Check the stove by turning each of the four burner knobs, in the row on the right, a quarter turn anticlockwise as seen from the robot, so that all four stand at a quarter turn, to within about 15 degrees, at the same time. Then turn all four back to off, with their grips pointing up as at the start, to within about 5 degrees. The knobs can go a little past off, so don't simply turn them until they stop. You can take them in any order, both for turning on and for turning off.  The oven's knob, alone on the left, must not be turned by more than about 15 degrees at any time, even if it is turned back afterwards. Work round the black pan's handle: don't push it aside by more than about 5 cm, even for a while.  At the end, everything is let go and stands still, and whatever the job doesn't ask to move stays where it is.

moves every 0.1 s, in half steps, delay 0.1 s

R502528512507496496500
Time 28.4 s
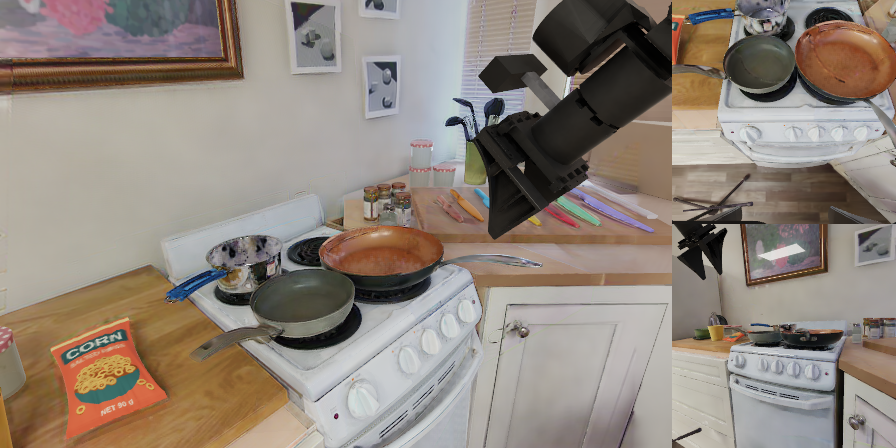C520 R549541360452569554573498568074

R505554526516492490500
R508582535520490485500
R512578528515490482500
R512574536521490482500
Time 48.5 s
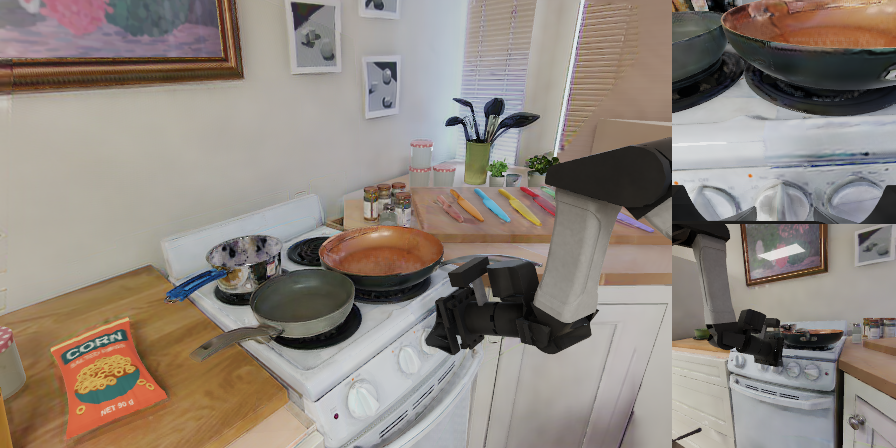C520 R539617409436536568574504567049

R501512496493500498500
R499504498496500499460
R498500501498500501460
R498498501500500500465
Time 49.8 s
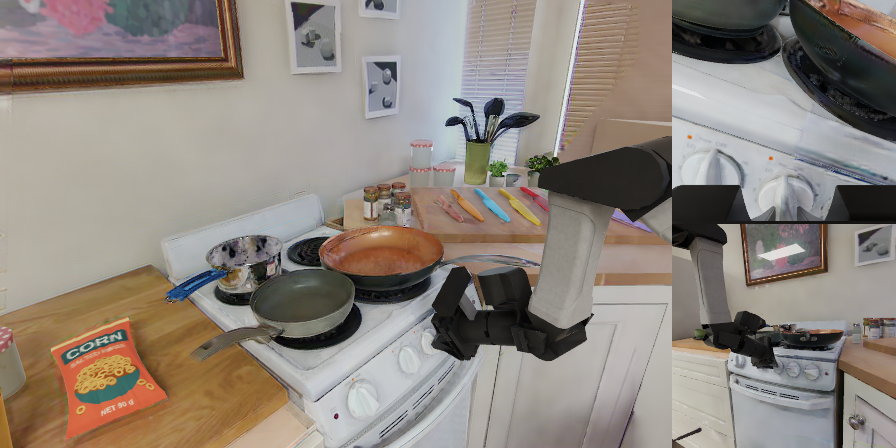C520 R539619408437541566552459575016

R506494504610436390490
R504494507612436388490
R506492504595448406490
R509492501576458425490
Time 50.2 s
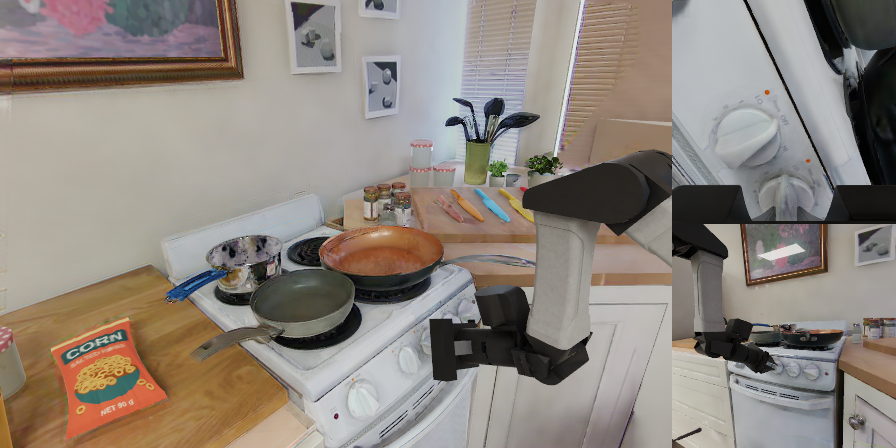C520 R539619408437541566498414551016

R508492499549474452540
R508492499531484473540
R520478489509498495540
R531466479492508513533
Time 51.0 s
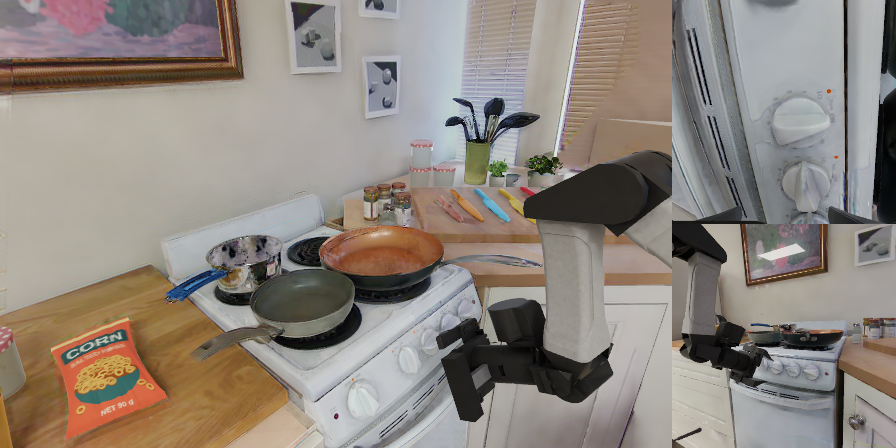C520 R543620401438546564480412543074

R466456463484518535500
R472462474463530557500
R490456497441548581500
R505452513422562601477
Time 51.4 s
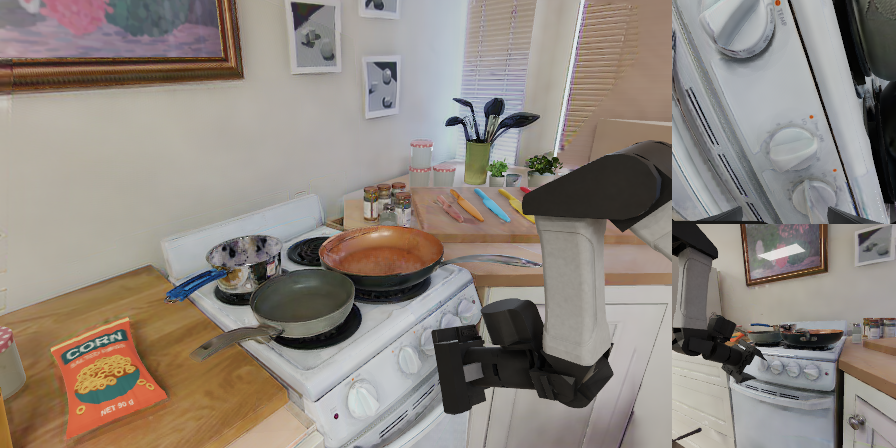C520 R538619394436545562501419559074

R509460514409568610477
R488488496423554590489
R461506479442536566509
R445512470461520547500
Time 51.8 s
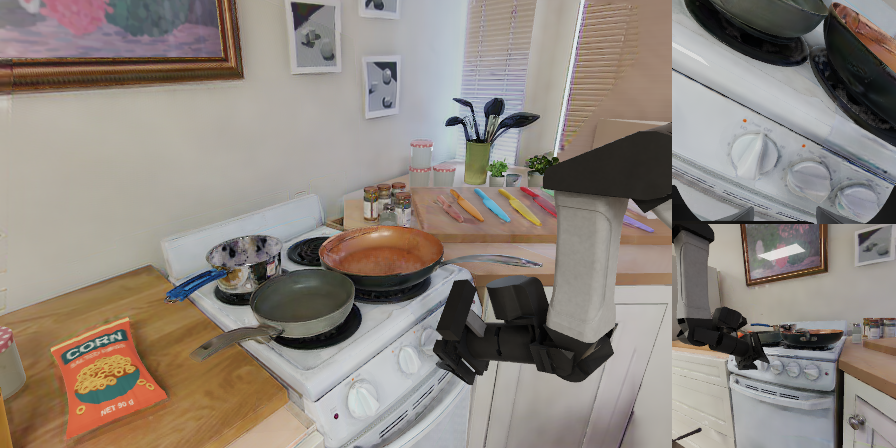C520 R539616396438541567552457574051

R451512474475512532500
R470522491476514527500
R484522508477518525500
R488518519481518524500
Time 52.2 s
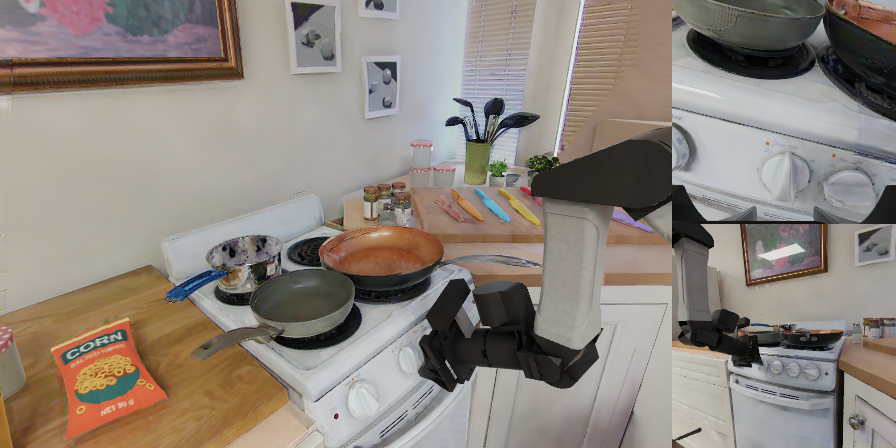C520 R531618392436540565563479575049

R494512515485514518500
R498508511491508511500
R499506509494506506500
R496502512
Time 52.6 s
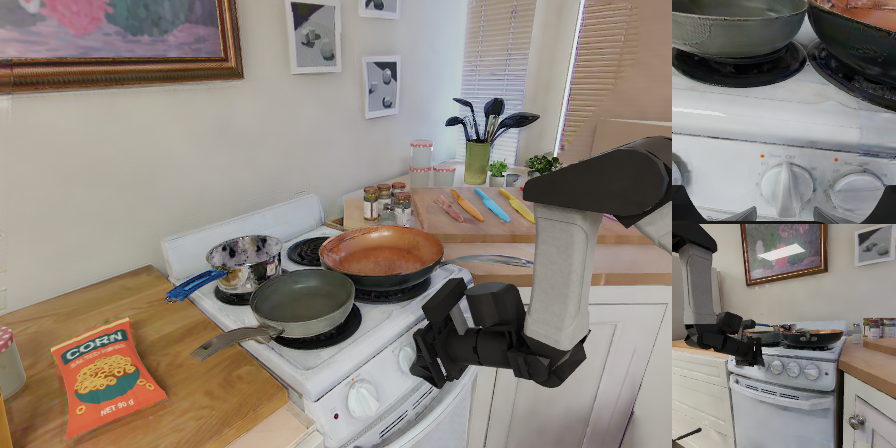C520 R528619394436539566568490572049

R496500512
R496500514
R501502508
R502502506
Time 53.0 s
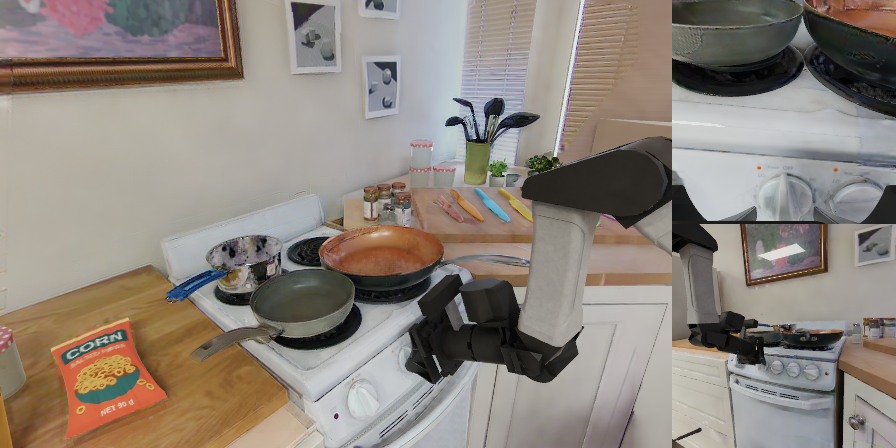C520 R526618396436538566569491572049

R505504502
R505502502
R505500502
R503500503
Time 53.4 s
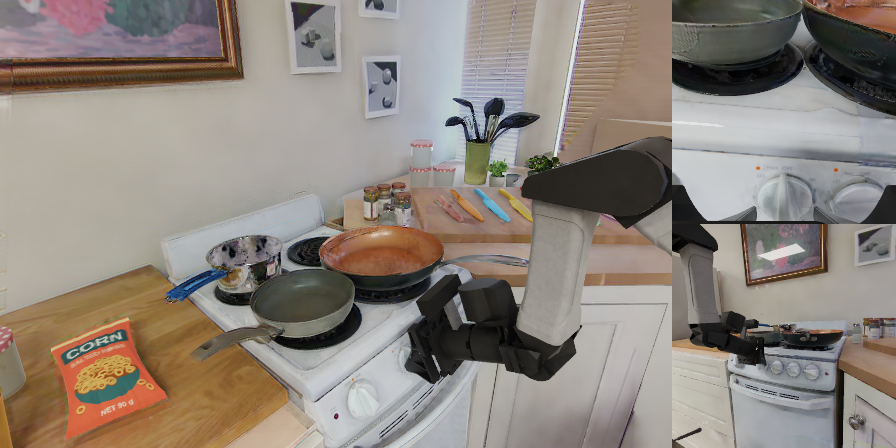C520 R527619396436539566569491571049

R503500503
R503500503
R503500503502500499460
R503500501502500499460
R501500502502500499465
R503500501502500499485
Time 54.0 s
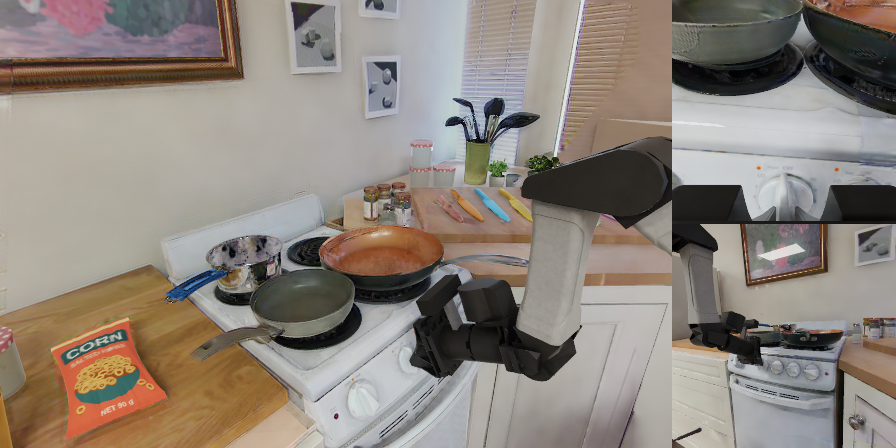C520 R526619396436539566569492572015

R501500502502500499486
R501500502502500499486
R501498502529484469490
R501500502559466438490
R506500504584454412490
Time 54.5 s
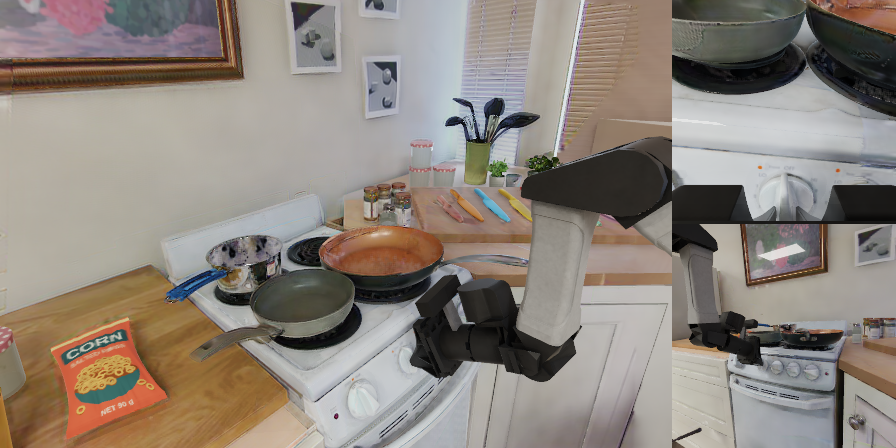C520 R526619396436540566564480574015

R506498504598446399490
R506498506605442392490
R506498506608438389490
R507496508608438389490
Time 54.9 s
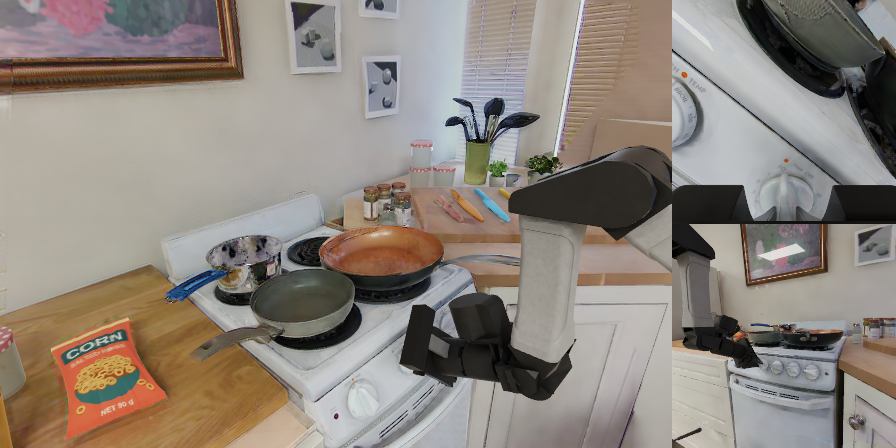C520 R526619396437540567528431567015

R504496507607436387490
R502496506578454418490
R502494506550470447490
R500496506524484473490
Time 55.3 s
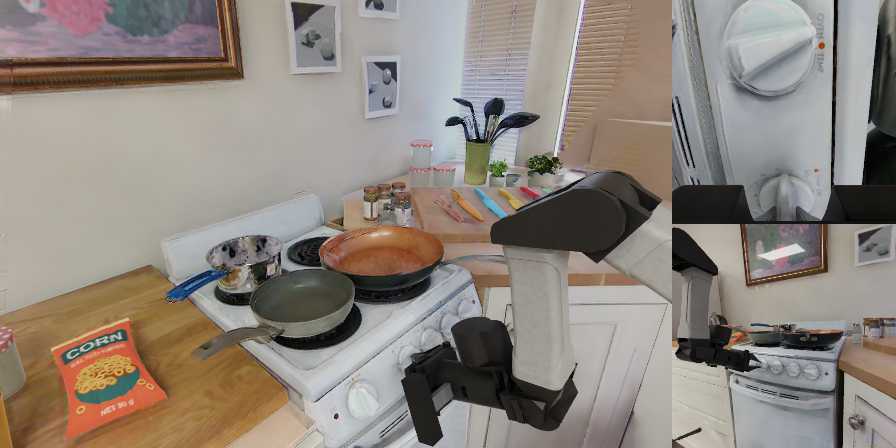C520 R526619396437540566472408528015

R499496504514492485490
R500496506510494492490
R500496506507496496490
R499496504
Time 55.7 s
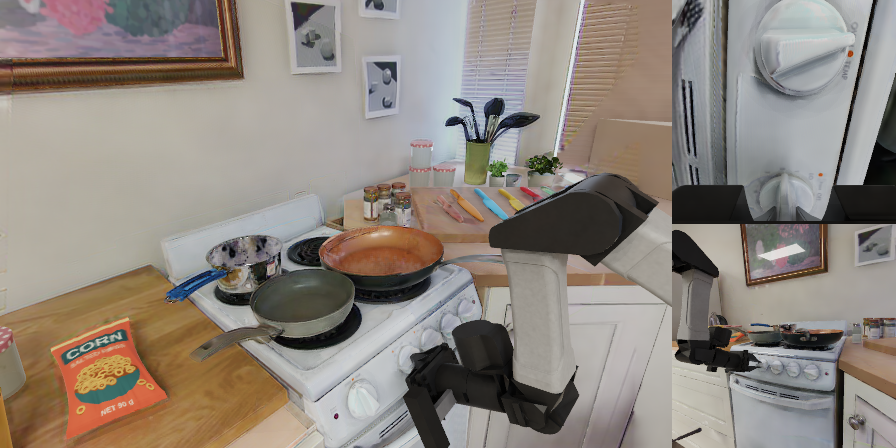C520 R526619396437540566466409523015

R500496506
R500496506
R500496506
R500496506
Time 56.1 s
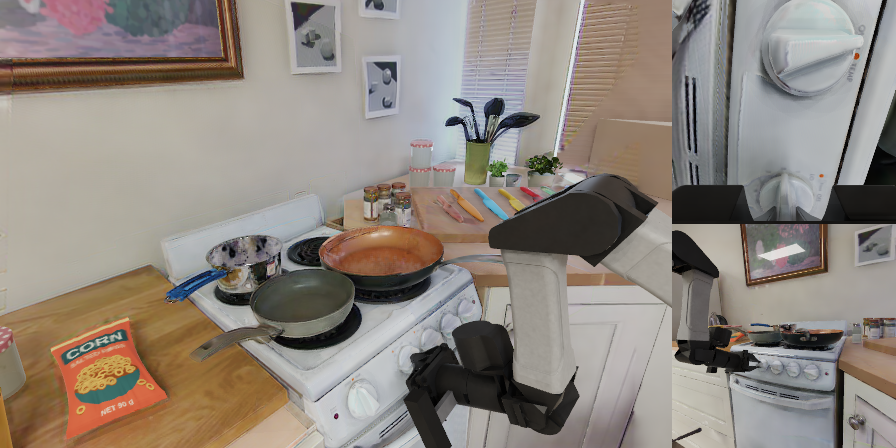C520 R526619396437540566464409521015

R500496506
R500496506
R500496506476514527490
R500496506452528552490
R499496504430542575490
R501496504415548586490
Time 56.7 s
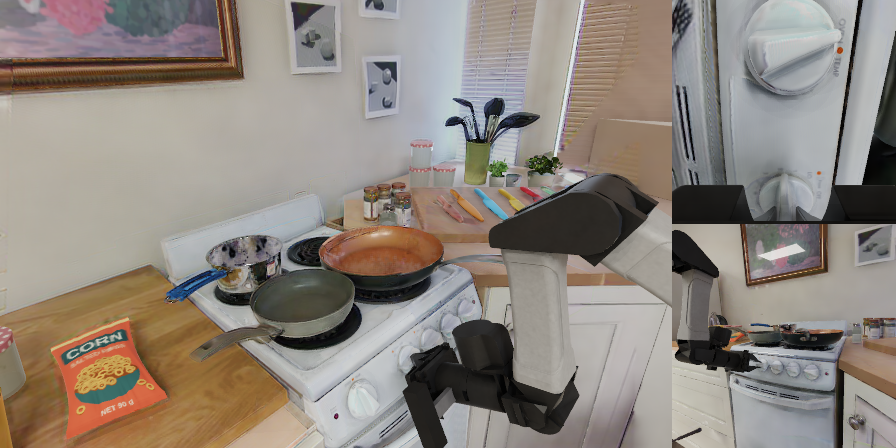C520 R526619396436538567481408535015

R501498504409552593490
R501498504405552594490
R501498504406552596490
R501498504404552596490
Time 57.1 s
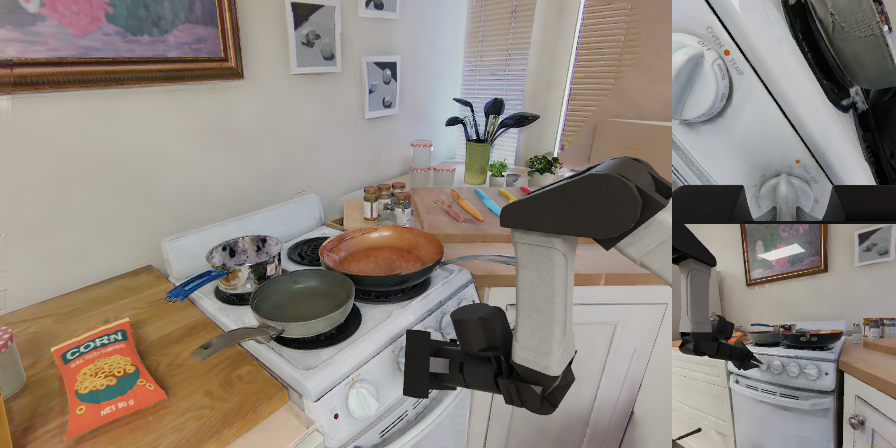C520 R526619396436538567528431566015

R501498502410550588490
R498500501415546580490
R502498499432538561490
R503498497446530546490
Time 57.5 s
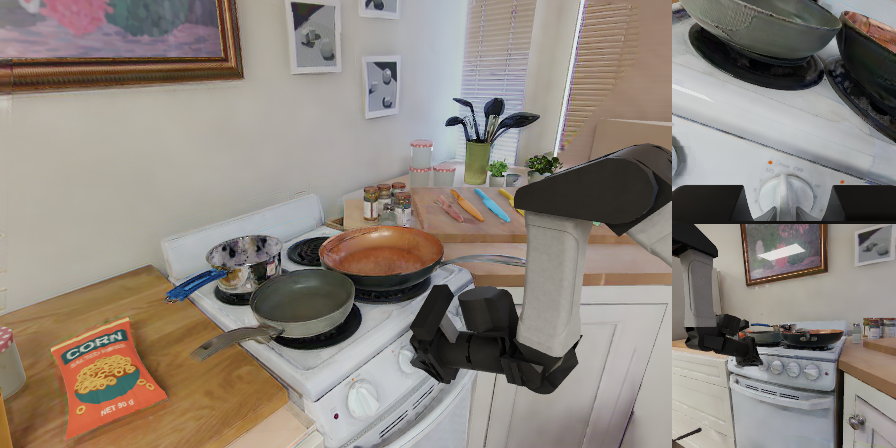C520 R527619396435536566563477574015

R503498497463520528490
R503498497474514515490
R504498494481510506537
R504498494486506503537
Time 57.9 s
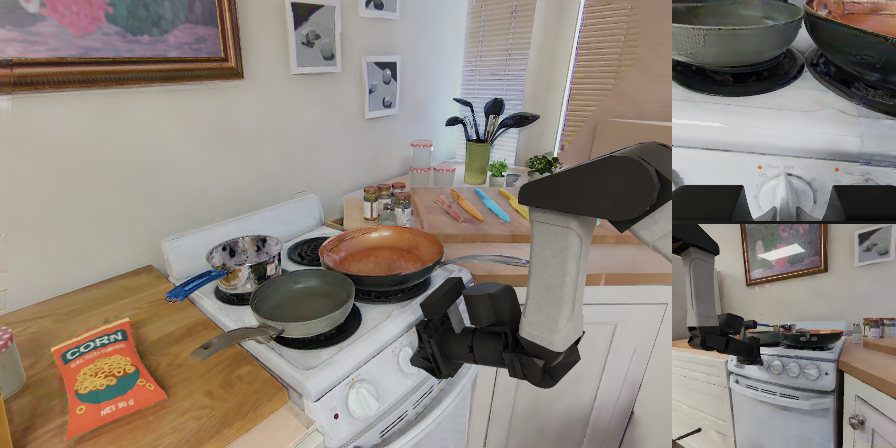C520 R527619396435536567569492572016

R514488480497500491533
R520472466511494482511
R526458464521488474500
R526450470529482469500
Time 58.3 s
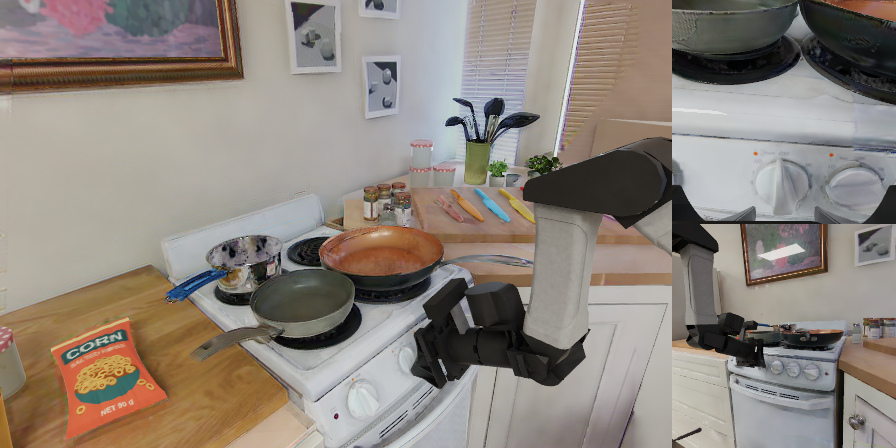C520 R531619393438541566568488572051

R537454498534480469500
R553462518535480467500
R550472521527482474500
R534476512549468452524
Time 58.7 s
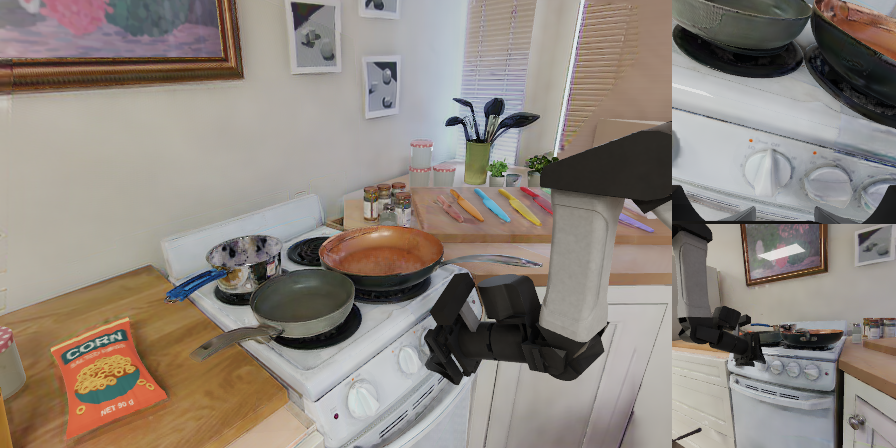C520 R537616395439541568561470573050

R506476494570450427524
R487478481590436404513
R481478481602430395500
R498490507585444416500
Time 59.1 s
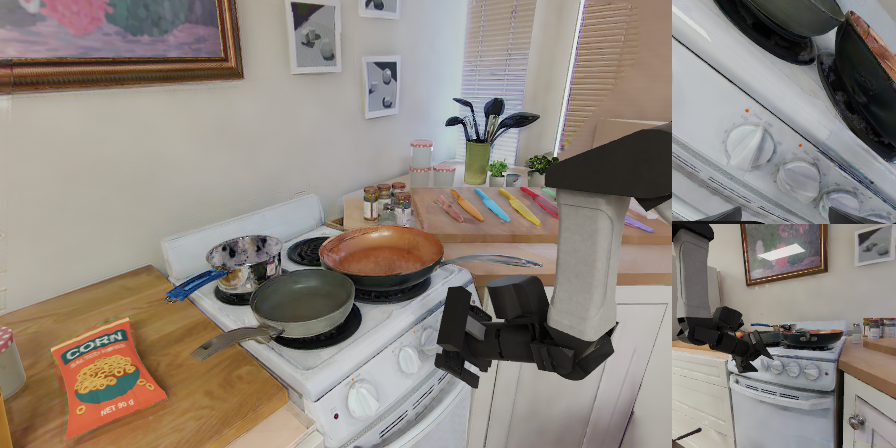C520 R540613398438541567522428565075

R519506525563462438500
R523508536543474460500
R514494542534480476500
R490490531531480481500
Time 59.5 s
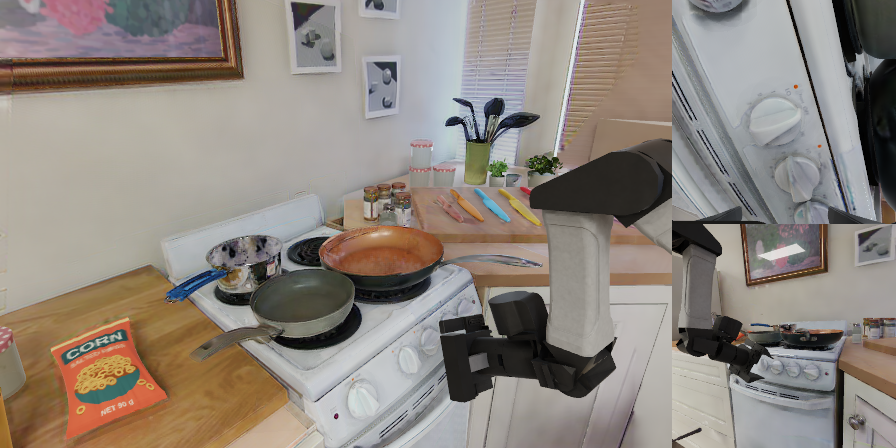C520 R546617403441543568492413548074

R471494514528478482500
R466504505524478483500
R470506500520480485500
R470502500514484491500
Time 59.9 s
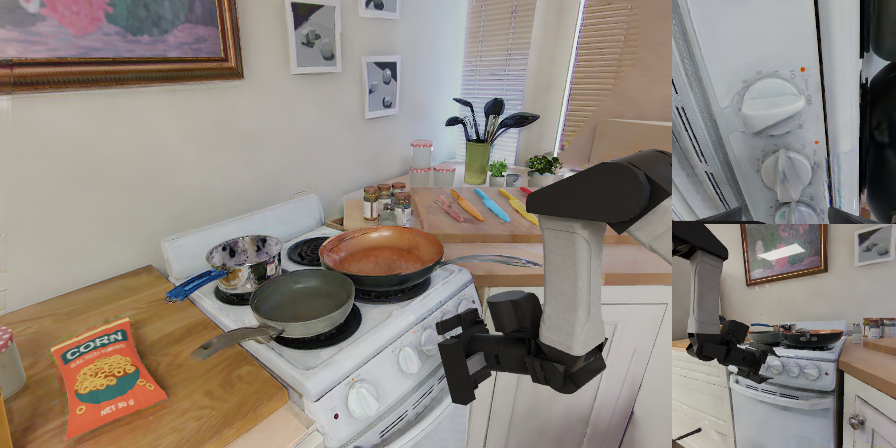C520 R544618407441542569481410539074

R468498500511486496500
R468498500506488500500
R470504498504490501500
R475508489500490500500
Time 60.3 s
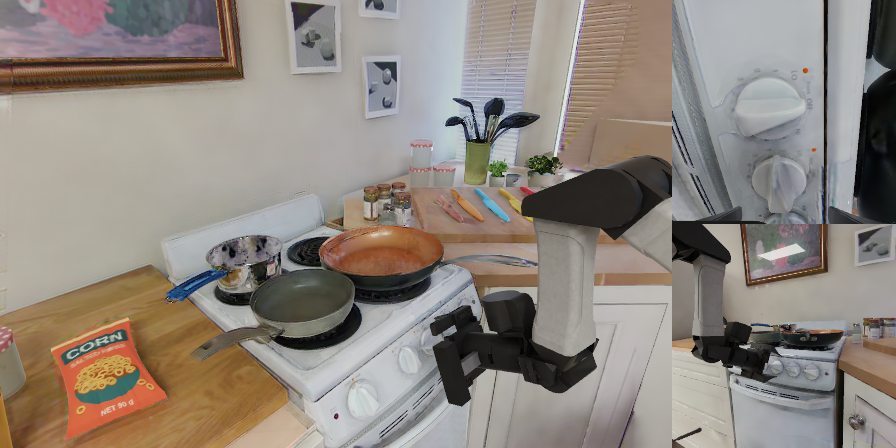C520 R542617411440539570479408533074

R480512484497490499500
R482514479497490499500
R482514479497490499500
R482514479497490499500
R483514481497490499500
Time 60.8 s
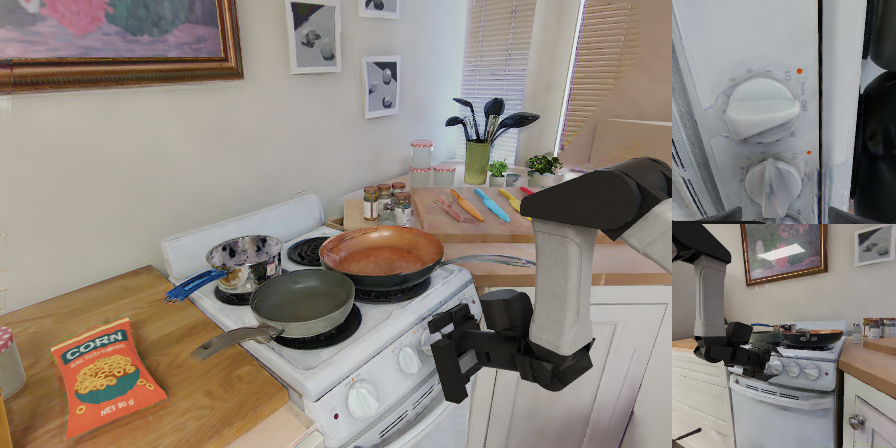C520 R542617411439539569479408533074

R483512482497492499500
R487508486497494499500
R492502490
R498502494
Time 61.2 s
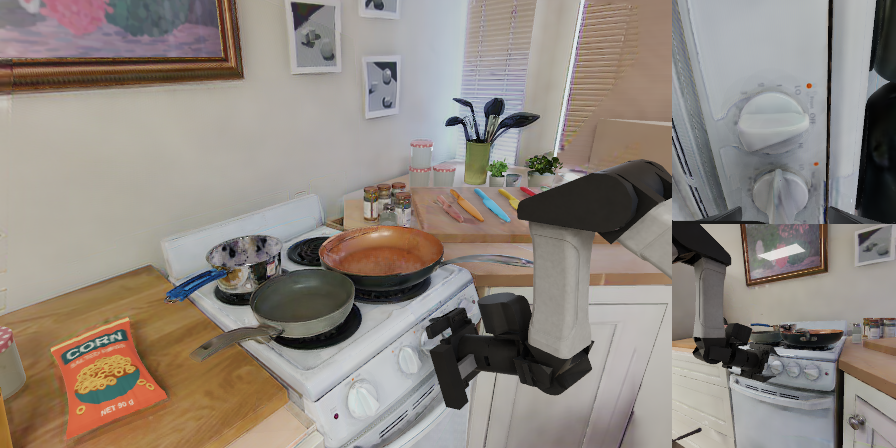C520 R540618409437539567478408533074

R503502497
R503502497
R504502499
R504502499
R503502497
R504502499
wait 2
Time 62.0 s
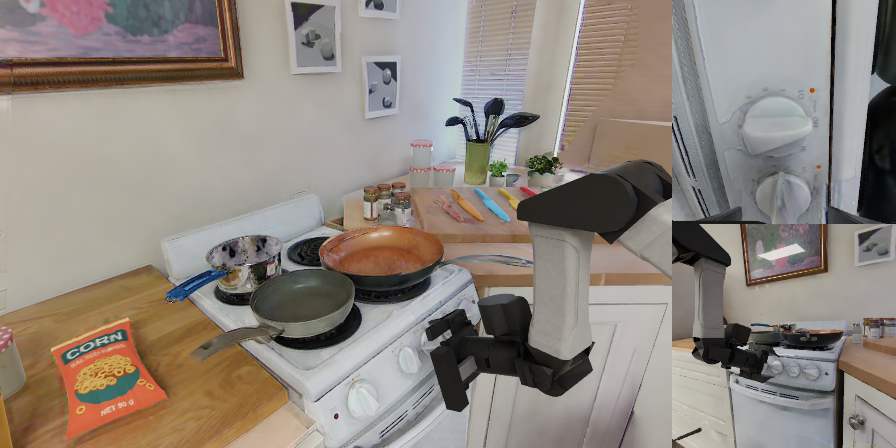C520 R540618409437540566477409533074

hold
R501498502500500500460
R501498502500500500460
R501498502500500500460
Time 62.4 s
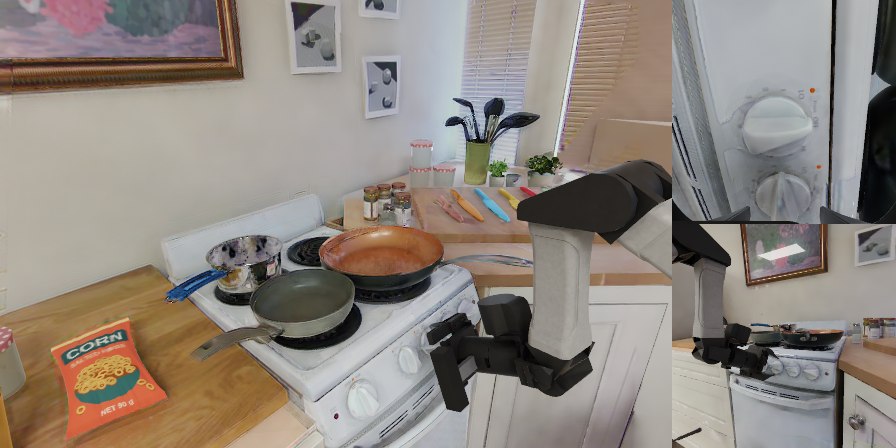C520 R540618409437540566477409533038

R501498502500500500462
R501496502503500501482
R501496502503500501483
R499494503503500501484
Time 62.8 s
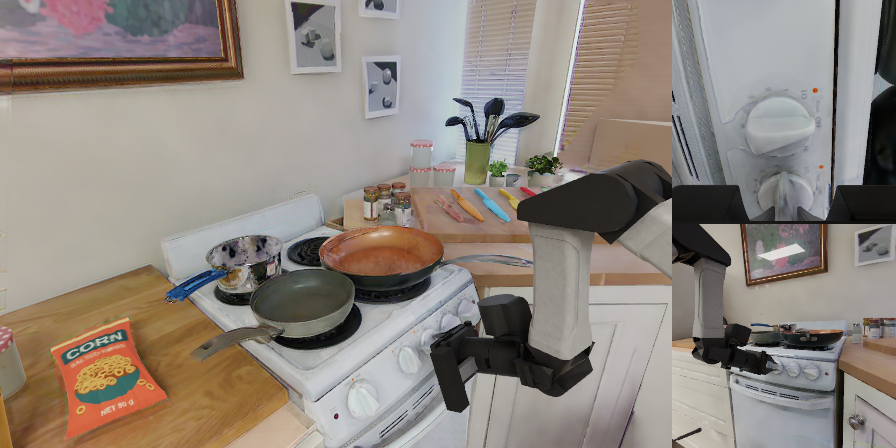C520 R540619408437541566477409534018

R499494503503500501484
R501496502479514526490
R501496502456528549490
R499496503434540571490
R498496501421546584490
R496496499412550589490
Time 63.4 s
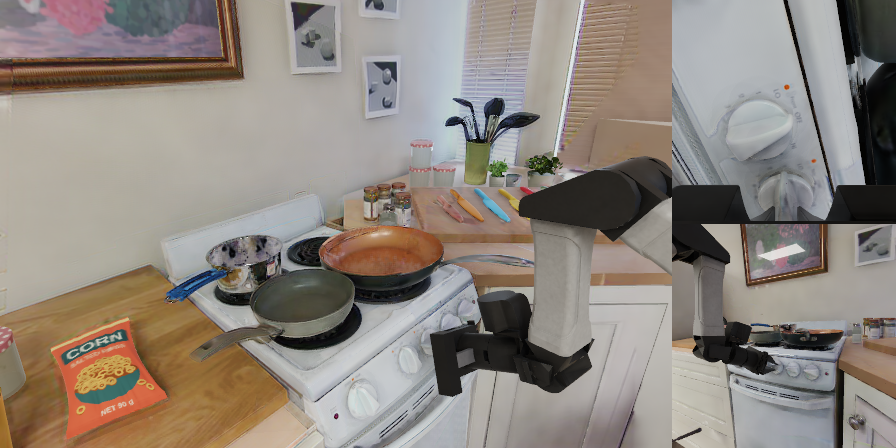C520 R540619408437539567505416554017

R496494499409550593490
R496494499408550595490
R496494499408552595490
R494492500414548589490
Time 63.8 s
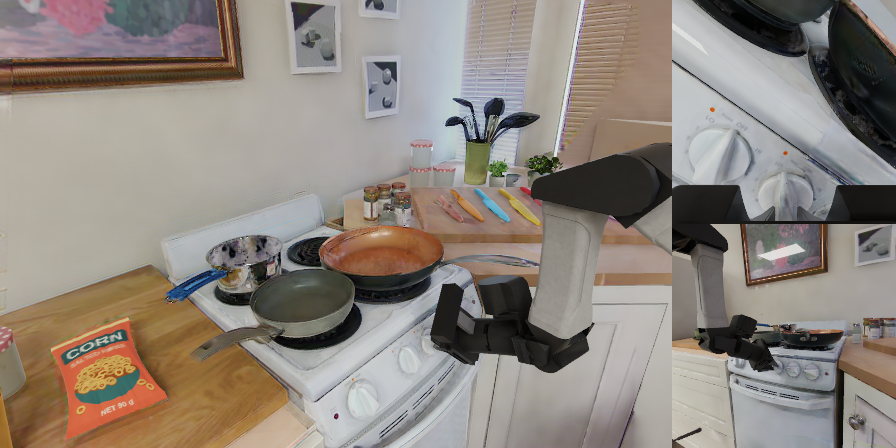C520 R540620408436539567549454574017

R496492501419546583490
R497490499435536564490
R499488498447528550490
R501490497464520531490
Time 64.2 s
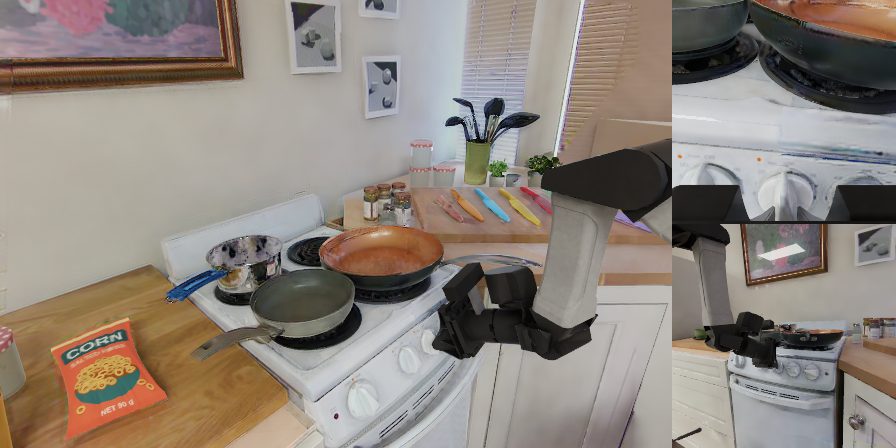C520 R540620408436538567570493571017

R499490498477512520490
R501488497485508512534
R503488497488506508534
R513476487499500503531
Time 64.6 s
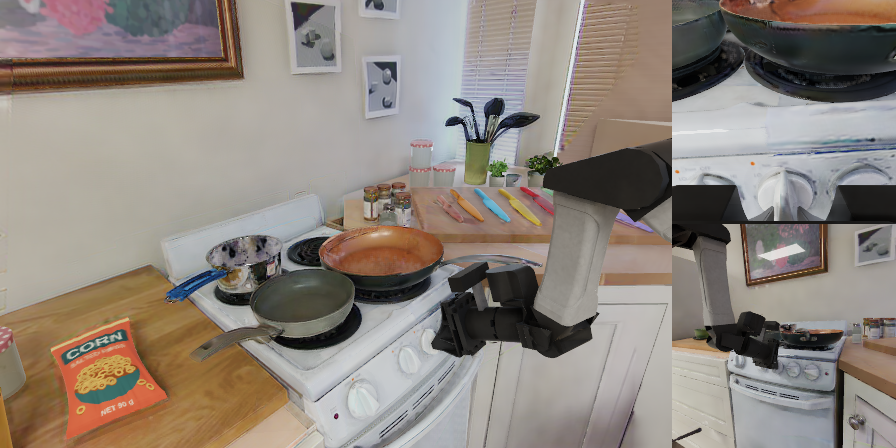C520 R540620407437539567574506567030

R523458480511494501510
R528456478523490499500
R528452490535488498500
R534446531544486498500
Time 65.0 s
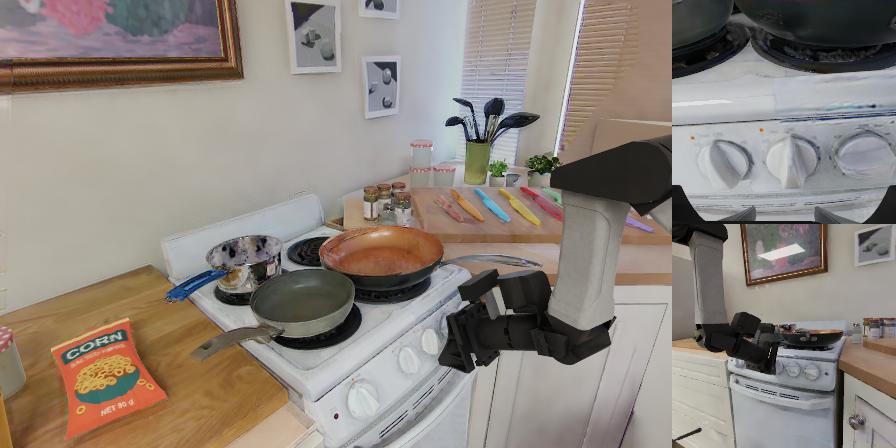C520 R545622400436542564572504569051

R542444562546486499500
R539450569540488499500
R523462554561476468500
R499476528584464437500
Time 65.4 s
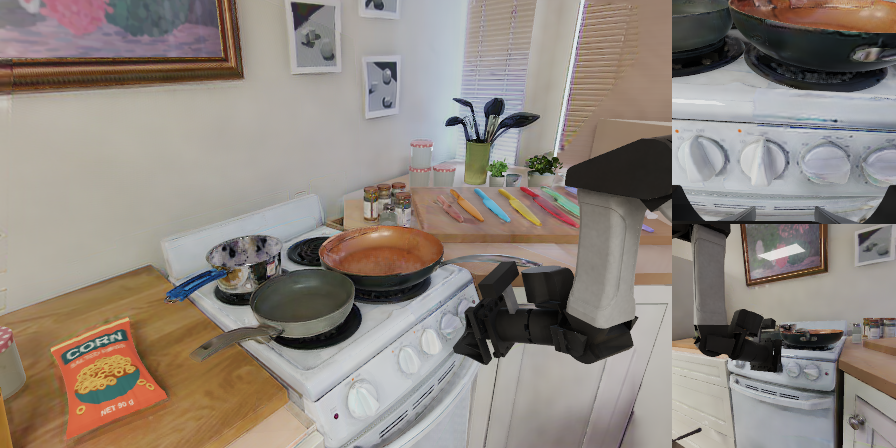C520 R552617406435534568570491571051

R487486511602454410524
R487492505610452397524
R498492505617454390513
R506486513622456388500
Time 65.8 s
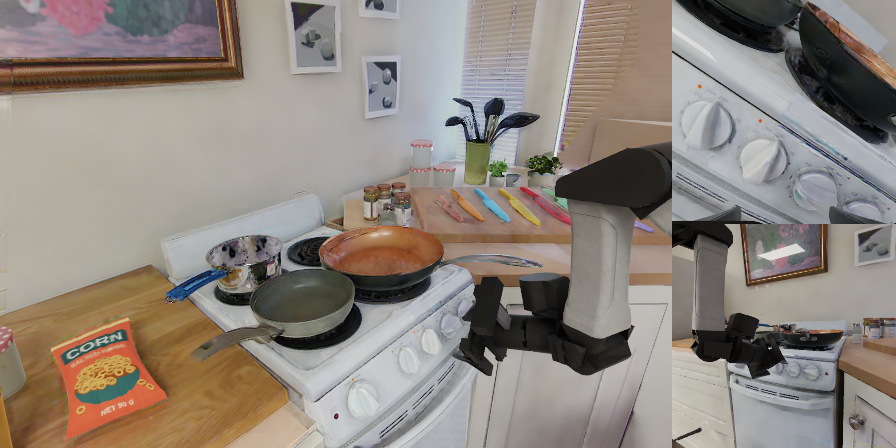C520 R551617407431532565537439570076

R524482534600470417500
R531480548575480447500
R533474559554490471500
R528468558542494486500
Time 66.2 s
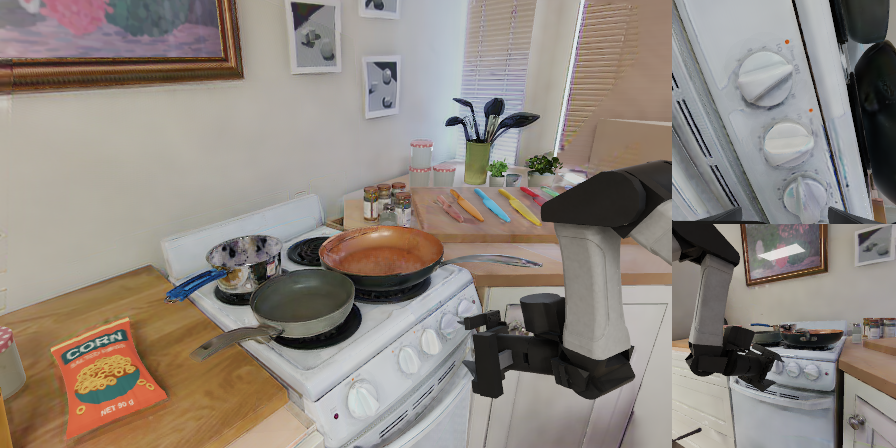C520 R554619411432532565494408539074

R505474545535492492500
R485488530532490495500
R476498523528490495500
R481496517522492497500
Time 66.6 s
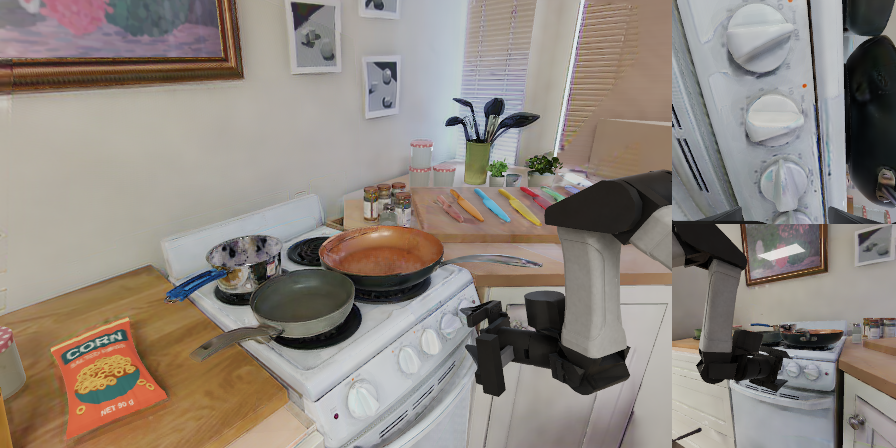C520 R555619417431527568489404527074

R482490517518494498500
R482484521515496501500
R482486521514496504500
R483494518510496503500
